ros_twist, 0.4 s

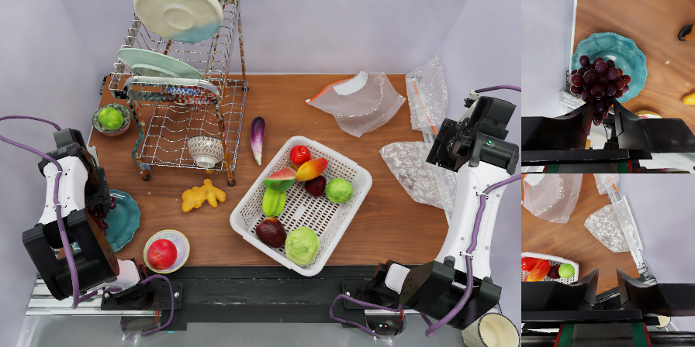R 260 -420 253, 58 -25 -77, -40 -91 0, 38. L 202 437 102, 11 26 -96, 36 -91 -20, 36. Camera -171 13 954, 49 -1 -87, 0 -100 1

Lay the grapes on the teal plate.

right_twist: {linear: {x: 0.000, y: 0.000, z: 0.000}, angular: {x: 0.00, y: 0.00, z: 0.00}}
right_gripper: {position: 0.037}
left_twist: {linear: {x: -0.001, y: 0.000, z: -0.004}, angular: {x: 0.00, y: 0.00, z: 0.00}}
left_gripper: {position: 0.000}
